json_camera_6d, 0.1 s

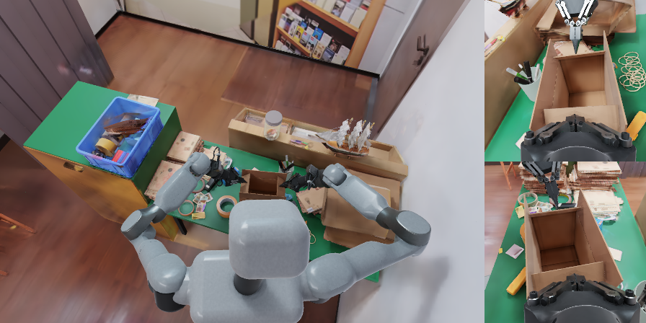R 186 119 1436, -65 21 73, 28 -82 49, 0. L 18 102 1444, 74 30 61, -8 93 -37, 0. Camera 1485, 1 -51 -86
{"right": {"position": [0.186, 0.119, 1.436], "rotation": [-0.708, -0.526, -0.472, 0.284, -0.823, 0.491], "gripper": 0.000}, "left": {"position": [0.018, 0.102, 1.444], "rotation": [0.672, -0.222, -0.706, -0.080, 0.927, -0.368], "gripper": 0.000}}

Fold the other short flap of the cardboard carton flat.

{"right": {"position": [0.178, 0.127, 1.448], "rotation": [-0.709, -0.524, -0.472, 0.280, -0.823, 0.494], "gripper": 0.000}, "left": {"position": [0.025, 0.111, 1.456], "rotation": [0.674, -0.224, -0.704, -0.081, 0.925, -0.371], "gripper": 0.000}}
